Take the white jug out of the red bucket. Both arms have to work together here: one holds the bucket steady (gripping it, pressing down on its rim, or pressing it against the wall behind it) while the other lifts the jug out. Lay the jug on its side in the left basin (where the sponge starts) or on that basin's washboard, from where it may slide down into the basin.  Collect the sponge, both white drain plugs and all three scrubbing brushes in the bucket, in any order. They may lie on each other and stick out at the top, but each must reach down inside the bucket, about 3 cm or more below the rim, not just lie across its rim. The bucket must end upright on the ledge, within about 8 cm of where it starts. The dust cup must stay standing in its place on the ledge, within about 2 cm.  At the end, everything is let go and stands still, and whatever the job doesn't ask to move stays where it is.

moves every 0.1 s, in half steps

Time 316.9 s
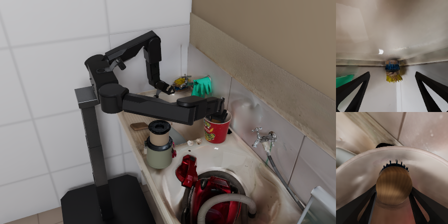C534 R572755603516594530589500454065e519679534 L503768723558561553433500574099e477663680

R497516497
R497516497
R500512496
R501504498
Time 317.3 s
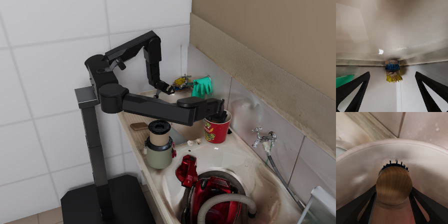C534 R571757603515594530589500454065e519680534 L503768723558561553433500574099e477663680

hold
hold
hold
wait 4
R500500500500500500518
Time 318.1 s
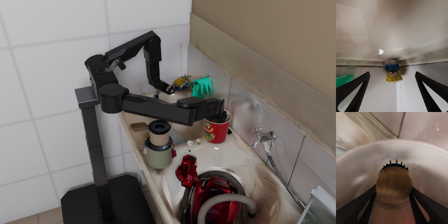C534 R571757603515594530589500454065e519680534 L503768723558561553433500574099e477663680

R500500500500500500518
R500500500500500500516
hold
hold
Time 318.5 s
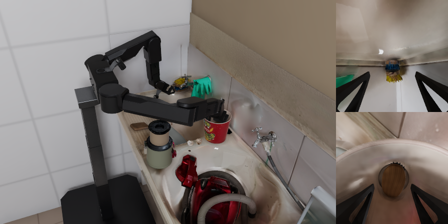C534 R571757603515594530589500454081e519680534 L503768723558561553433500574099e477663680

hold
hold
R496450498
R494398500
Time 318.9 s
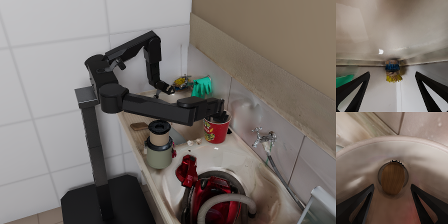C534 R570754602513596527589501454081e518678533 L503768723558561553433500574099e477663680

R494354510506498496500
R495342513507496492500
R452390513499476497500
R416426516492456499500
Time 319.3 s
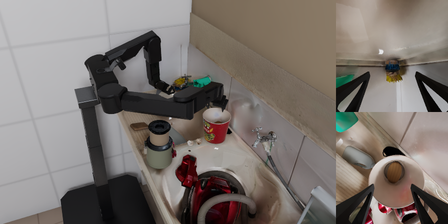C534 R565731603512596527593499463081e515668529 L503768723558561553433500574099e477663680

R387456523488444502500
R377468526488438502500
R378492530489434500500
R382508536492432499500
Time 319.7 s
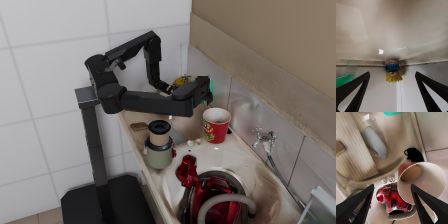C534 R542728607499598522600500505081e514664529 L503768723558561553433500574099e477663680

R388530543491430501500
R388546552491428501500
R385560555490430503500
R383564548490430504500
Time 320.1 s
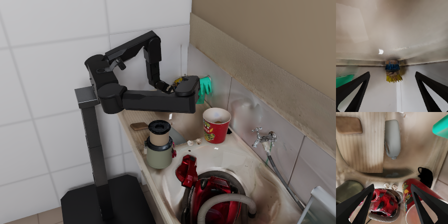C534 R523736616492599513585500552081e518667539 L503768723558561553433500574099e477663680

R386560547490428503500
R386558547490430503500
R385556544494430504500
R386552542498430504500
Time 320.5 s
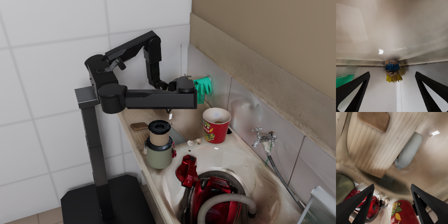C534 R503749625490599501550504587081e521674557 L503768723558561553433500574099e477663680

R387546534500430506506
R387544529503430508506
R389542528506432507508
R388540526507430509505
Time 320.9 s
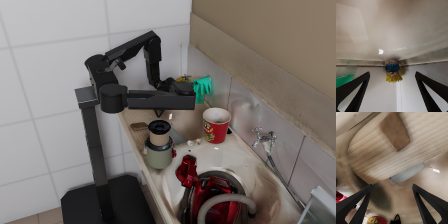C534 R483759631488599497502503600090e521687573 L503768723558561553433500574099e477663680

R388538526508430507507
R388538526509432510505
R387538523507430509507
R384538524507432509505e456574588
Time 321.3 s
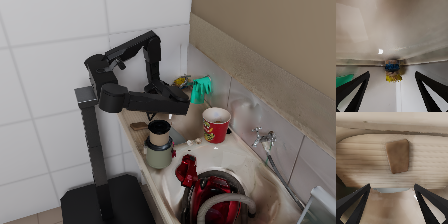C534 R464769636487599495454498589098e517705588 L503768723558561553433500574099e477663680

R424518517505460509500
R467492502502486505500
R502496496
R502500494
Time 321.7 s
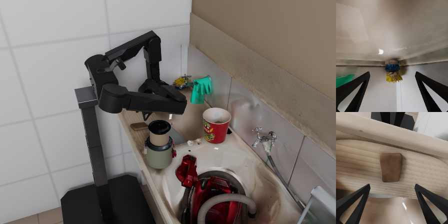C534 R456769638484599495443495582099e513708595 L503768723558561553433500574099e477663680

R500500496
R500500496
R500500496
hold
hold
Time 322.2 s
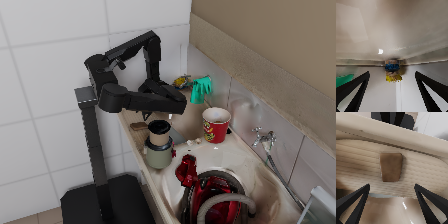C534 R456769637484599495443495582099e513709594 L503768723558561553433500574099e477663680

hold
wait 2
R493524495
R486548492501498498500
R476562486
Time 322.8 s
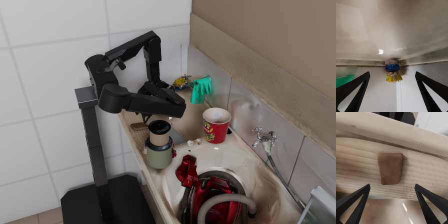C534 R455775637486599497443494582099e512714593 L503768723558561553433500574099e477663680

R476560484500496500500
R478558485
R475558481498496499500e484540496
R486534488e491518501
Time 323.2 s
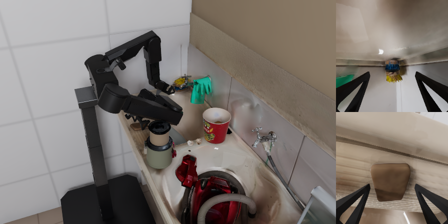C534 R452787635487599497442495581099e509724592 L503768723558561553433500574099e477663680

R493510491
R499498502500498500460
R499498502500498500460
R499500502502500501460
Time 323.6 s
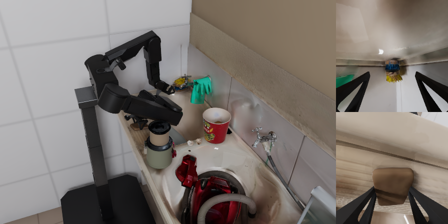C534 R451788634487599496441495581062e509724592 L503768723558561553433500574099e477663680

R499500502500500500460
R500500500500500500460
R500500500500500500460
R499500502500500500460
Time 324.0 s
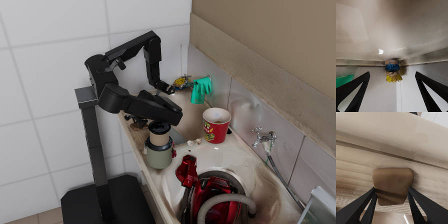C534 R451787634487599496441495581061e509723592 L503768723558561553433500574099e477663680

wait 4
R515458506501502503490
R530416512502504505490
R563402521505520498490e550348499
R573412510502534496490e550332484
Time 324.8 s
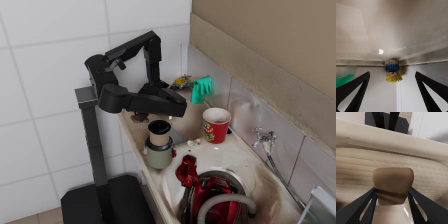C534 R454773637479598499451491587061e514708591 L503768723558561553433500574099e477663680

R592436486494546489490
R586446481492562493490
R591452477489566491490
R591448479489566491490
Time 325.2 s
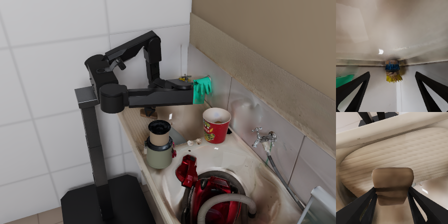C534 R468761634480598501493498600061e520683582 L503768723558561553433500574099e477663680

R592448481489566489490
R590448480490568492490
R589446482490568492490
R592448481490570492490
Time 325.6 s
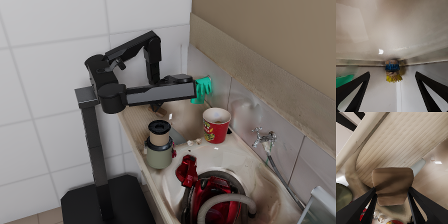C534 R483751630482598502542506590060e520668569 L503768723558561553433500574099e477663680

R594446480493568491490
R596444476494566493490
R603440469499560493490e490466414
R611440465501556492490e487478409
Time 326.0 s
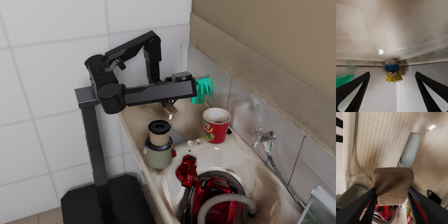C534 R500741624486599503577509563060e518659555 L503768723558561553433500574099e477663680

R615436461507556494490
R624430460508552490490
R626428456508552490490
R625432452508554490490
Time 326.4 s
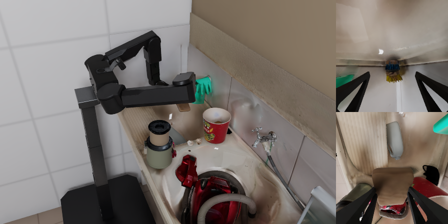C534 R522729616492599512595504531060e514655539 L503768723558561553433500574099e477663680

R625438452510554491490e480492438
R625444452509554493490e484498450
R626468461510558496490
R629488468509560493490
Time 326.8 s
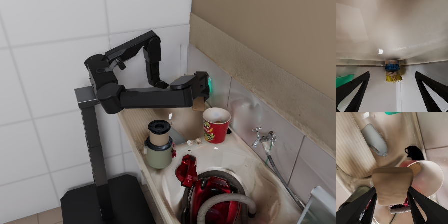C534 R546722607502598518600499493060e512656532 L503768723558561553433500574099e477663680

R628516472509562495490
R627540474510564497490
R593570479506546502490
R562582486502528501490
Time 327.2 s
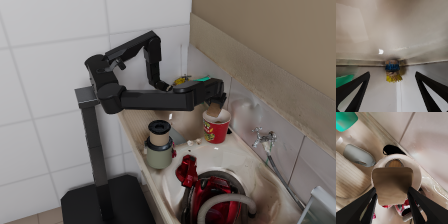C534 R567728602512597523590499457060e514660533 L503768723558561553433500574099e477663680

R529592497500512500490e521560517
R511600500e520564515
R503602503
R508596501
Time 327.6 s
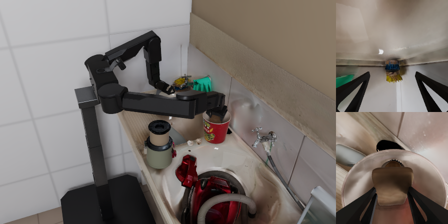C534 R571750602512597523588500453060e518672536 L503768723558561553433500574099e477663680

R506554502
R502520501
R506498500
R506496500
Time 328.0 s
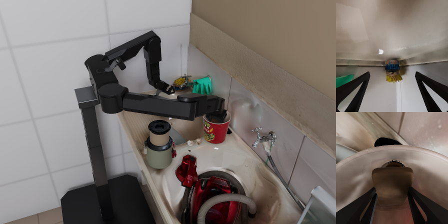C534 R570755602511597523588501453060e519676538 L503768723558561553433500574099e477663680

R506494500
R506494502
R504496502
R504498502
hold
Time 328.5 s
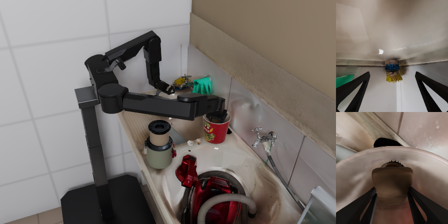C534 R571755602512597523588500453060e519675538 L503768723558561553433500574099e477663680

hold
hold
hold
R500498500500500500521
R499498502500500500521
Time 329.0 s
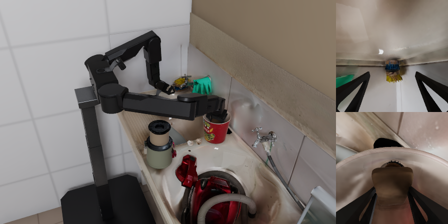C534 R571755602512597523588500453069e519675538 L503768723558561553433500574099e477663680

R500498500500500500518
hold
hold
hold
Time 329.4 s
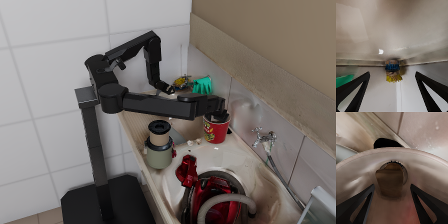C534 R571755602512597523588500453079e519675538 L503768723558561553433500574099e477663680

hold
R497444501
R494392500
R492364503502496496500
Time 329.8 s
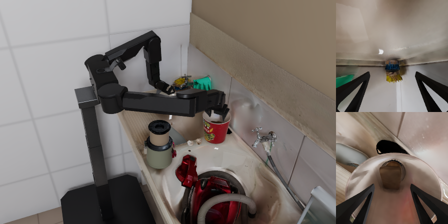C534 R571743603512597520589499453079e518669537 L503768723558561553433500574099e477663680

R486372498502492496500
R463432485495472496500
R444476477489452491500
R428508469482442491492
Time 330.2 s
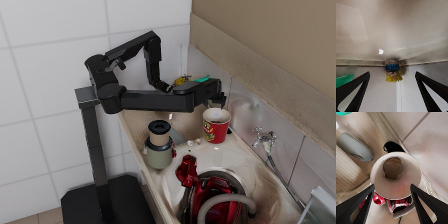C534 R564729600513598517597491477078e514661531 L503768723558561553433500574099e477663680

R420514468480436492492
R420514468480436492492
R421514472480436490500e487506462
R423522473483436493493e490514466
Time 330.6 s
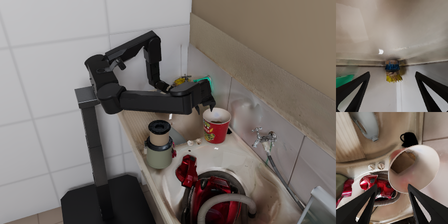C534 R550731594516598507595482527067e512660526 L503768723558561553433500574099e477663680

R423530477488436497495
R433560475486436503500
R438580477487434510500
R448602474487436516500
